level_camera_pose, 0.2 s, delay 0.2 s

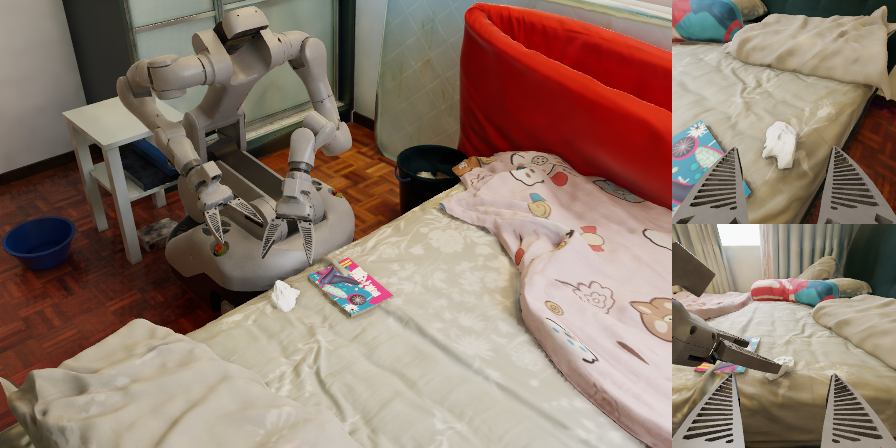R -258 1011 1434, 60 37 -70, -76 1 -65, 119. L -134 1053 1377, -13 64 -76, -99 -2 15, 119. Camera 1550, 0 56 83, 100 0 0
R436753609560537430424501435119 L466763594487564424401498515119

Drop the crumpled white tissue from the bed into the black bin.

L467761591489564424401500515119
